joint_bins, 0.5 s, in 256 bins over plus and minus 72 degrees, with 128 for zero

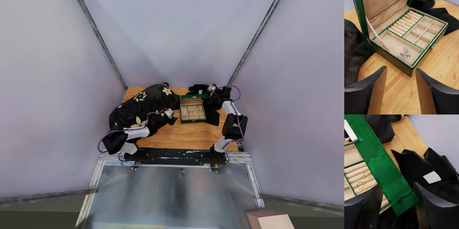R joints -10 98 71 -7 -60 -49, 460 -250 203, 56 78 -28, 82 -48 30, 49. L joints -48 78 31 40 0 1, 279 -1 168, 66 -73 -14, -74 -67 -1, 45. Camera -174 -5 949, 51 3 -86, 3 -100 -2

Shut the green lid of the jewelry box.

128 97 76 159 142 98 136 128 128 128 128 128 128 133
